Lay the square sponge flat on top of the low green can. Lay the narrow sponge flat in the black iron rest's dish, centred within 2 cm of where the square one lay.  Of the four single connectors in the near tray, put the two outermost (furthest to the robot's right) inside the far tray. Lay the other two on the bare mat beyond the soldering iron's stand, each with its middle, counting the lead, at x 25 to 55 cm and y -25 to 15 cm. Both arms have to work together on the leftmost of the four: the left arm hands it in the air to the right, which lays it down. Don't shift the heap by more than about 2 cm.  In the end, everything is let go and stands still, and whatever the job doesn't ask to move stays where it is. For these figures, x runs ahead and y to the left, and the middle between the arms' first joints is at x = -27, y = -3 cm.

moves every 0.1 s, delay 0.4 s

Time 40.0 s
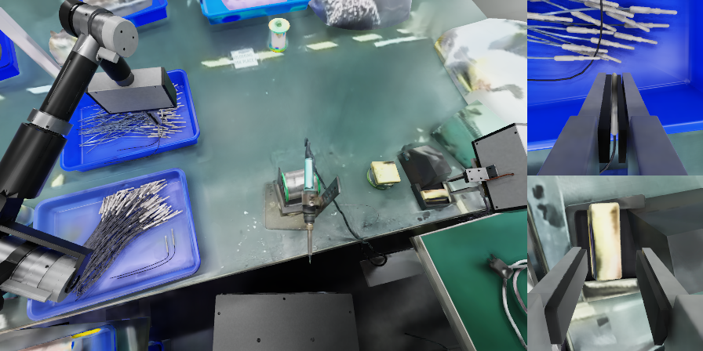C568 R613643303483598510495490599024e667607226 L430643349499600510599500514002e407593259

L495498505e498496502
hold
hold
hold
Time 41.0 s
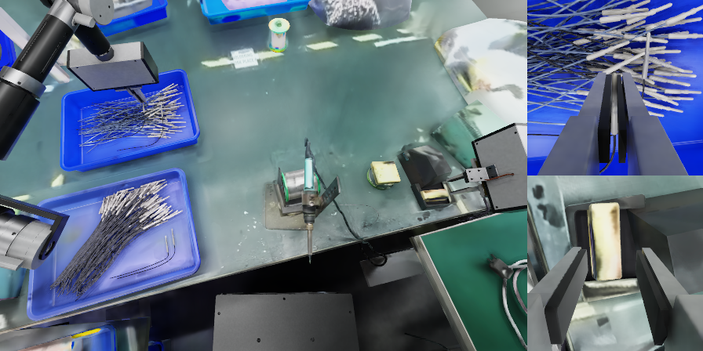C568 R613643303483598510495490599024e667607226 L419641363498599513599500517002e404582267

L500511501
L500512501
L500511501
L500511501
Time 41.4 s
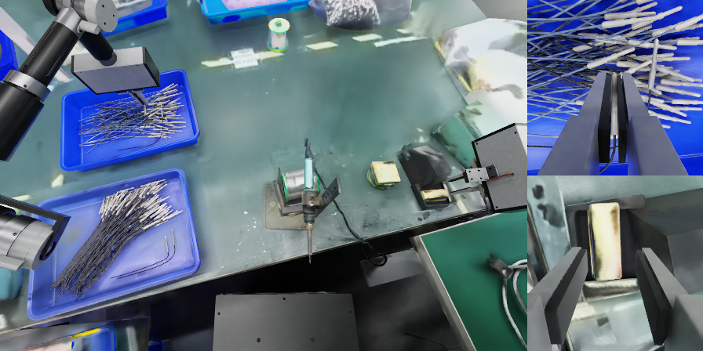C568 R613643303483598510495490599024e667607226 L418645364498599513598500518002e404582267

L500511501
L500511501
L500511501
L500509501
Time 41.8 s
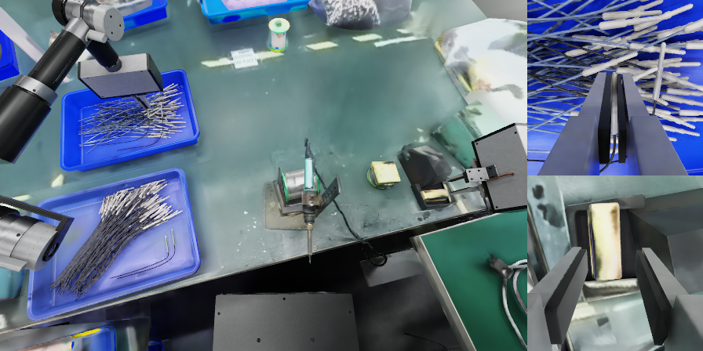C568 R613643303483598510495490599024e667607226 L418650364498599513598500518002e405582267

L500507501
L500503500501500500511
L500500500501500500511
hold
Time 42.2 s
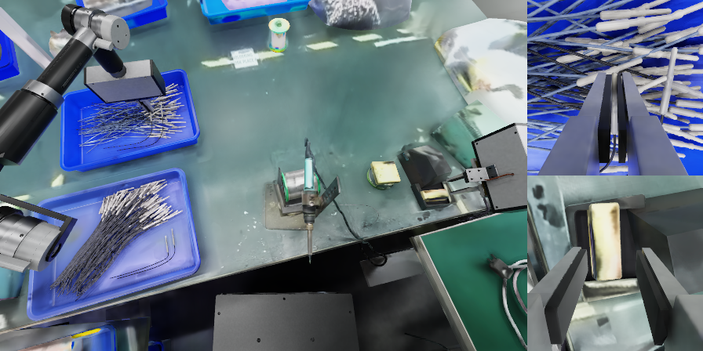C568 R613643303483598510495490599024e667607226 L418655365498599513598500518002e406583267

hold
hold
hold
L500492499
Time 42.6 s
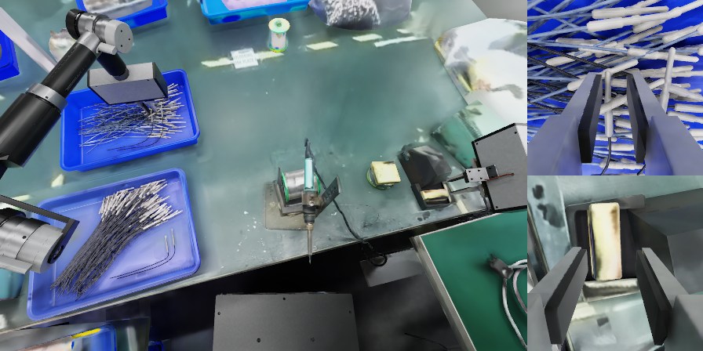C568 R613643303483598510495490599024e667607226 L418656365498599514599499517013e406583266

L500484498
L504477488498499499500
L507471478495498499500
L507470477495498499500
L507470476495498499500
L507470476496498499500
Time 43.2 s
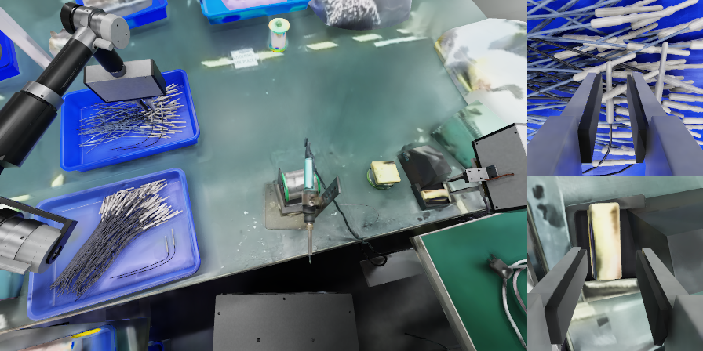C568 R613643303483598510495490599024e667607226 L419652363498599513599499517013e405583266

L507470477496497498500
L504483487497498499500
L501496498
hold
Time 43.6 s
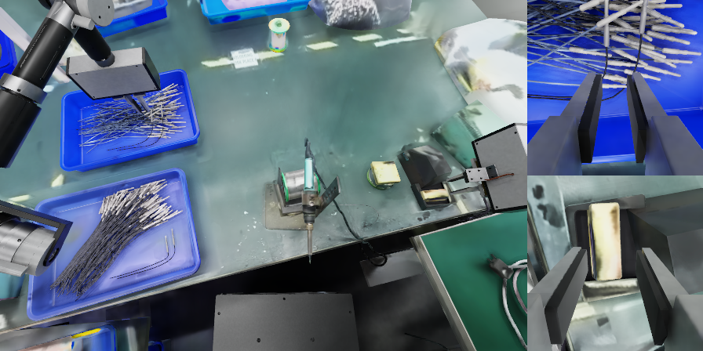C568 R613643303483598510495490599024e667607226 L422638353499600505598500520013e404584265

hold
hold
L503503496e501505497
L509510485499501500500e504515490
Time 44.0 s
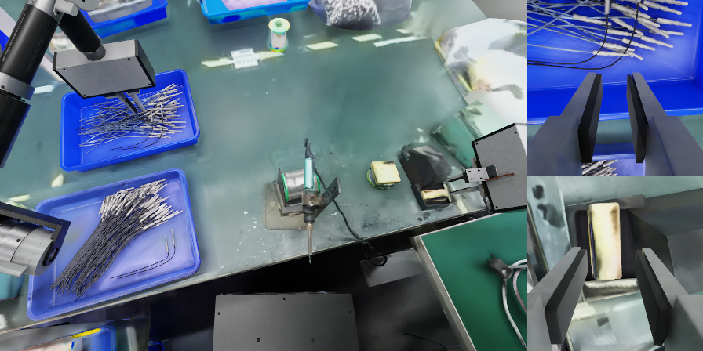C568 R613643303483598510495490599024e667607226 L423632348500600501597499522013e403585264

L516520470498503501500e508527481
L523527456497503501500e511537471
L527530444497502501500e514543462
L527529435497501500500e516546454
L525528428496500499500e517545447
L521523425496498498500e518541444
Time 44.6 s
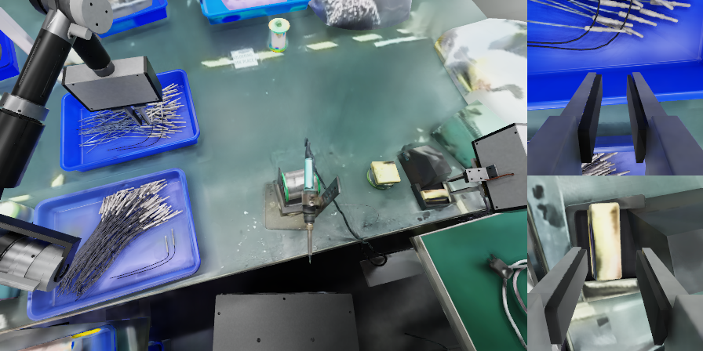C568 R613643303483598510495490599024e667607226 L427638339499600500598501520013e406593258

L517517426497497497500e517535442
L512511431497496498500e515528446
L508507441497496498500e513521453
L504504456497497498500e510514464
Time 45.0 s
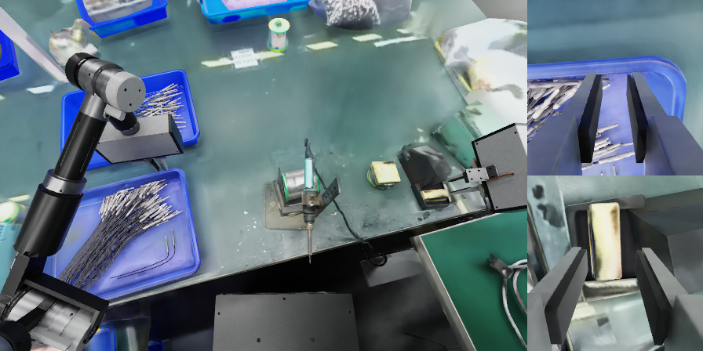C568 R613643303483598510495490599024e667607226 L438649311499600495598502520013e412611239

L502502473498497499500e506507478
L501501490e502503491
L501500498
hold
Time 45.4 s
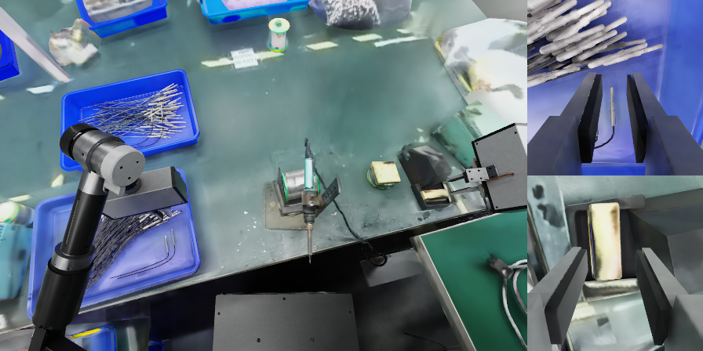C568 R613643303483598510495490599024e667607226 L443653284502600491597500526013e419622219

hold
hold
L501505500
L502510499
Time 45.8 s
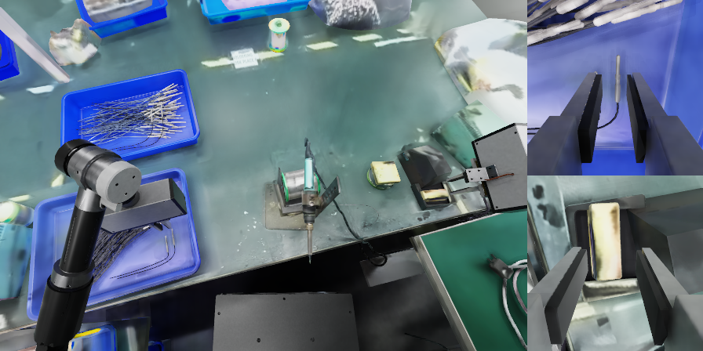C568 R613643303483598510495490599024e667607226 L443653279503599489596500528013e420624214

L501512497
L501511497
L501511498500501500500
L500512498
L500512498
L500511498e505502493
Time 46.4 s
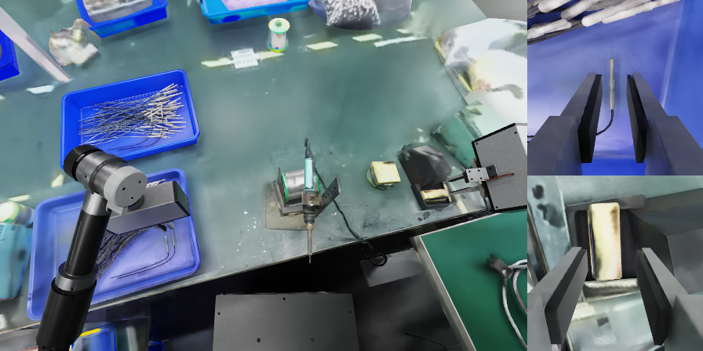C568 R613643303483598510495490599024e667607226 L444656279503599490596499528013e420625212

L500509498e506502494
L500507499
L500503499500500500495
L500501499500500500495
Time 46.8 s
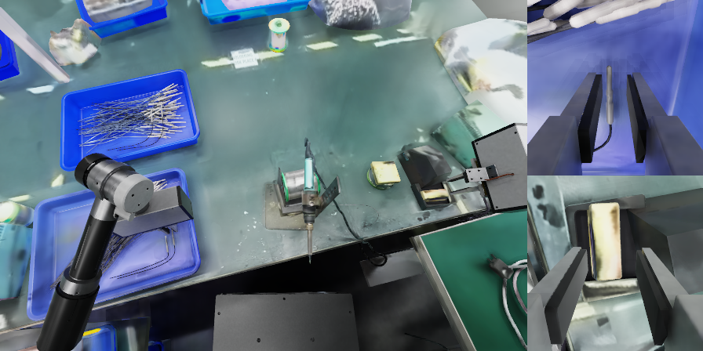C568 R613643303483598510495490599024e667607226 L444661278503599490596500528013e419625209

L500501500499500500495
L500500500499500500495
hold
hold
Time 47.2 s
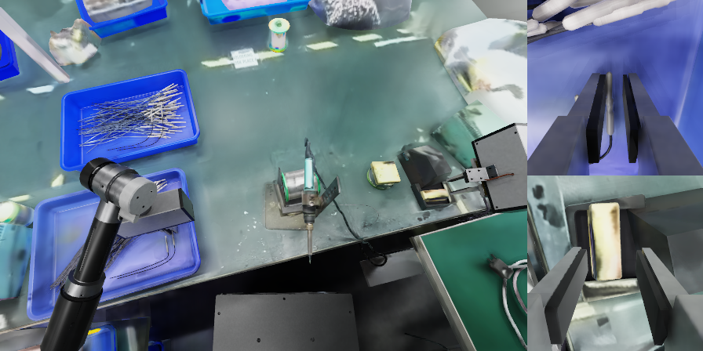C568 R613643303483598510495490599024e667607226 L445663278503599491596499527008e421626208

hold
L499495499500500500506
L499489499
L500481502
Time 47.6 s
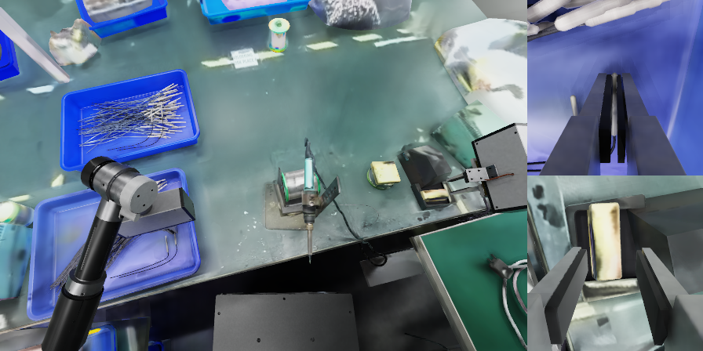C568 R613643303483598510495490599024e667607226 L445663278504599490596499527002e421625208

L500476503
L510468514504499501500
L520462525506498501500
L523459528507498501500
L523459528507497502500
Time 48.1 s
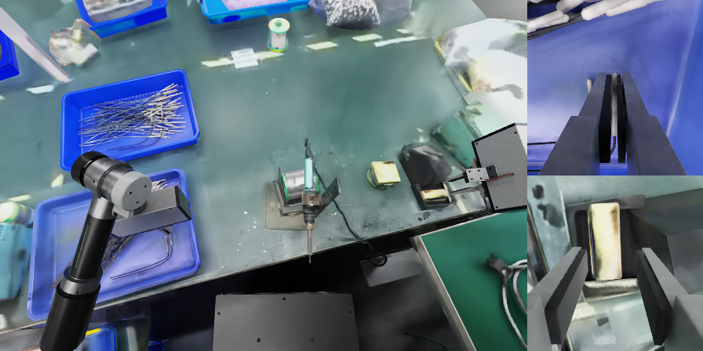C568 R613643303483598510495490599024e667607226 L444658278503599489596500527002e422625211

L515476516504498501500
L505494504
hold
hold
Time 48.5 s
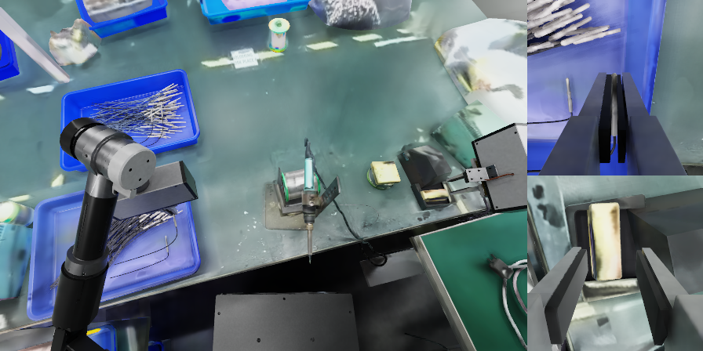C568 R613643303483598510495490599024e667607226 L451642287501600497595500531002e428621221

L502501503e500499501
L508503510e503497506
L516505519e506494511
L524507527501501500500e508491517
L530508534e511488521
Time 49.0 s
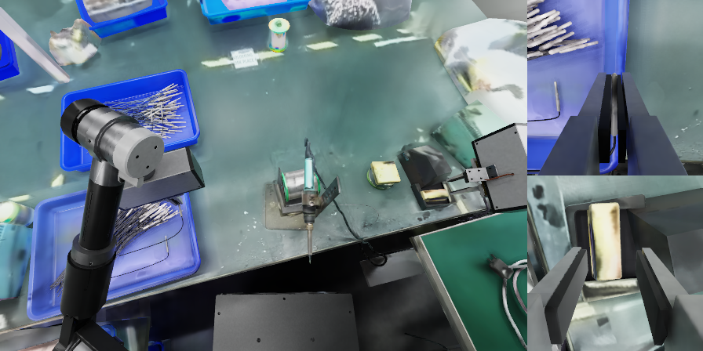C568 R613643303483598510495490599024e667607226 L454638290501600500595499531002e431619227

L534510538502500500500e513484525
L537511540e514482526
L539512541502500501500e516479528
L539511541e516476529
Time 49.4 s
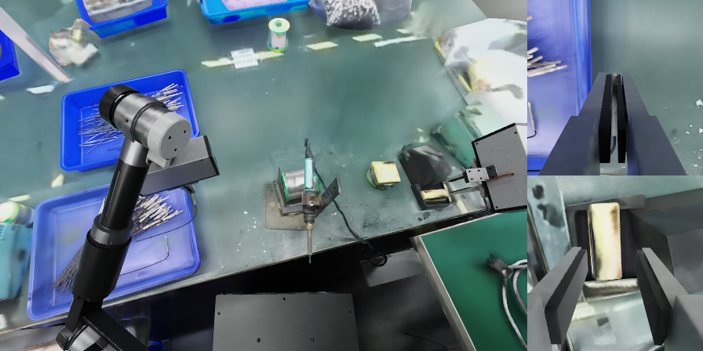C568 R613643303483598510495490599024e667607226 L461641300500600500595500531002e434616232

L537511539502500501500e517474528
L533510536502499501500e516473526
L530510532502499501500e516473524
L526509529502498501500e515474521
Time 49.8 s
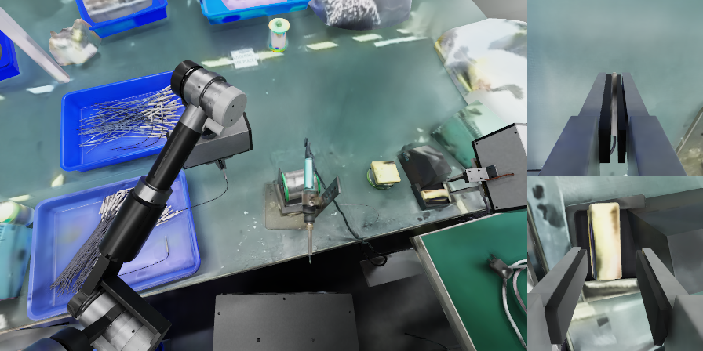C568 R613643303483598510495490599024e667607226 L478647318500600503595499532002e440608243

L521507525502498501500e514475519
L515505521502499502500e511478516
L510505517502499502500e509481512
L507503513e507486508
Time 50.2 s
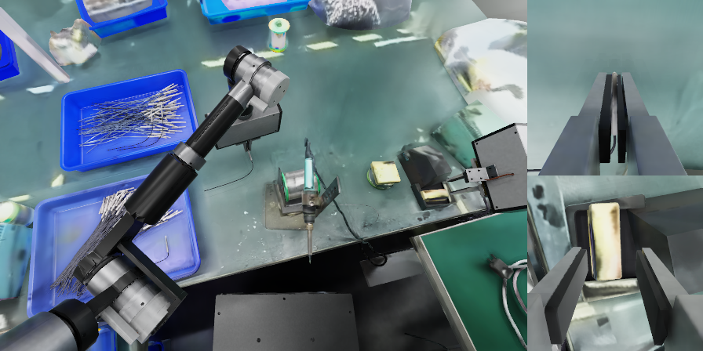C568 R613643303483598510495490599024e667607226 L492652333499600506594499533002e446597254

L504501506e504492505
L501500502e501497502
hold
hold
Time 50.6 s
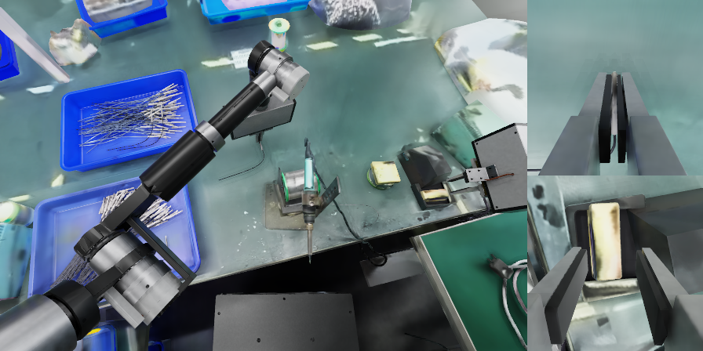C568 R613643303483598510495490599024e667607226 L498655342497600509594500535002e451588261

hold
hold
L500505501
L500509501
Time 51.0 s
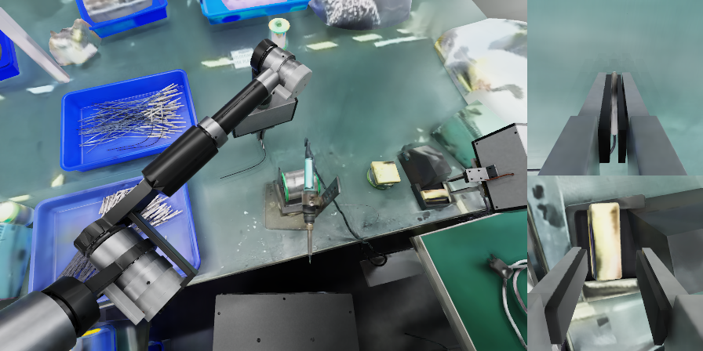C568 R613643303483598510495490599024e667607226 L498655343497600509594500535002e452587262

L499511501
L500511501e490496507
L500508500e488495509
L498505502
L498504501500499500514
L499501500500499500511
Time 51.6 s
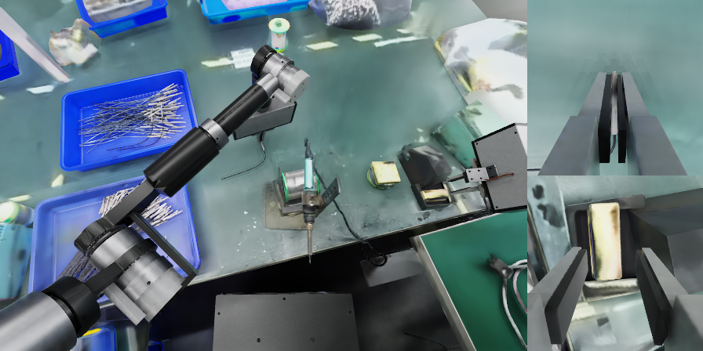C568 R613643303483598510495490599024e667607226 L499659343498600509594499535002e452586262

hold
hold
hold
hold
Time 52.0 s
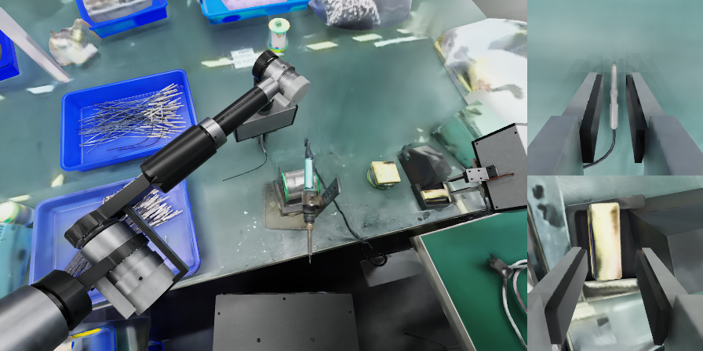C568 R613643303483598510495490599024e667607226 L499661343497600509593499536013e449585264

L500492499
L501484498
L494477491497502499500e481497508
L487472484494503498500e472498510
L482471485494503498500
L483472483493503498500
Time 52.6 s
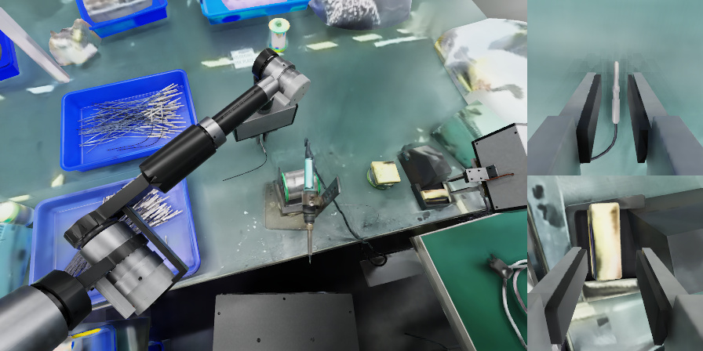C568 R613643303483598510495490599024e667607226 L499659343497600509593500536014e448585264

L491484491496501499500
L499496500
Le496498502
Le495499502
